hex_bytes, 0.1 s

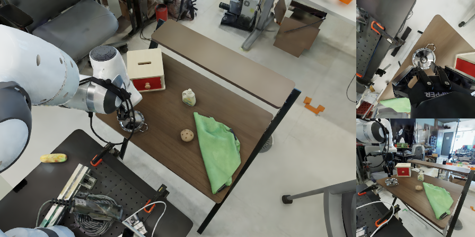R -194 829 447, 1 100 0, 1 0 100, 40. Camera 915, 0 89 46, 100 0 0

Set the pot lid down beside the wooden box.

7FB8068538008008008B9
